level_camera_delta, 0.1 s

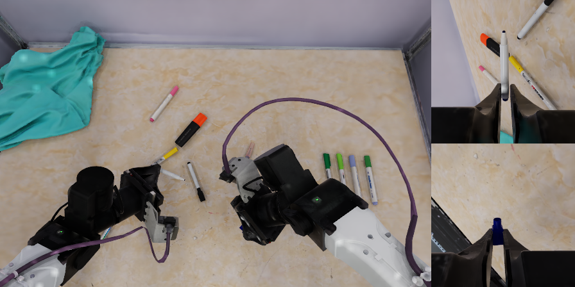R 64 650 58, -52 85 -1, 61 39 69, 13. L -135 658 184, 64 56 52, -25 80 -55, 8. Camera 747, 0 93 36, 100 1 0

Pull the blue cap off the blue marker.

R494502493507527493487 L492491508495492499492
